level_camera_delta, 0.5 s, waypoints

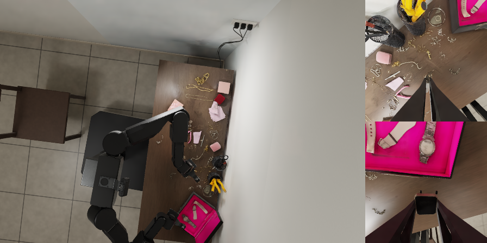R -31 1902 -673, 9 99 -4, -52 1 -85, 38. L 83 1827 -360, 25 94 -24, -72 2 -69, 6. Camera 2003, 2 100 -3, 100 -2 0

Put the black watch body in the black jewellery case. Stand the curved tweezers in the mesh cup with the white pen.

R569512501501519501495 L636446508458497451495
